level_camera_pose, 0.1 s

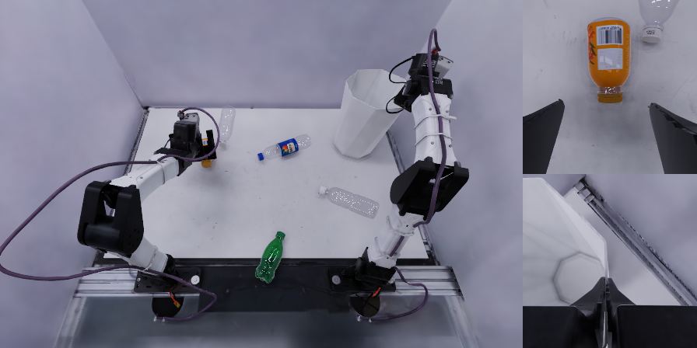R 477 574 612, 51 61 61, 74 5 -67, 2. L -233 735 536, -3 65 76, 99 -6 9, 93. Camera 854, 0 86 51, 100 0 0
R619643403551561561574505433002 L442684384497565576599494509093

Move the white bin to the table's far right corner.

R619642403551559563574507433000
